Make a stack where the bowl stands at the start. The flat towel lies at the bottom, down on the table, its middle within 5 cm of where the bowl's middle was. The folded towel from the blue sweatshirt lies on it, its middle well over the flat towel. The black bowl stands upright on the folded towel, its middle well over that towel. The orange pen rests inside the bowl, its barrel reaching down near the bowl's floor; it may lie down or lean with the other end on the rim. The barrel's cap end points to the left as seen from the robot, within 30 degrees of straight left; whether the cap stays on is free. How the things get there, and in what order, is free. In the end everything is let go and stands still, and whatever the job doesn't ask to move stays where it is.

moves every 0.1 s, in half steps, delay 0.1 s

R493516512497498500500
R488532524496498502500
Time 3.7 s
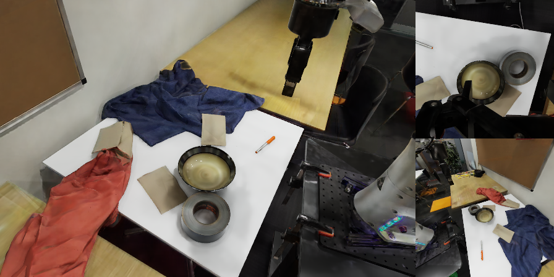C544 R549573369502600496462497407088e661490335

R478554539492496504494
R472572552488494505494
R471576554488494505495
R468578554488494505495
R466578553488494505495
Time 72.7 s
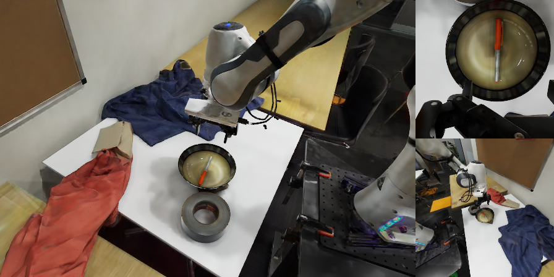C544 R514639395499600499405500531088e589498345

R499504504
R497504503
R497504503
R499504504
R497504503
R497504503
R497504503
R497504503
R497504503
R496502505
R496502505
R495500503
R495500503
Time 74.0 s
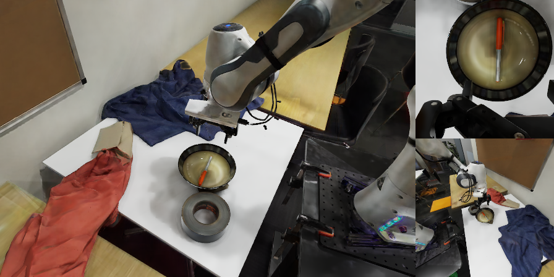C544 R514640395500600500405500531088e589499345

R496500502
hold
hold
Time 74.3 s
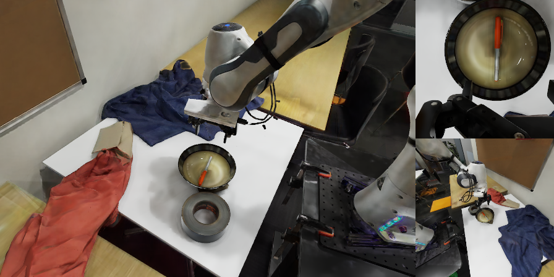C544 R514640395500600500405500531088e588499345

done
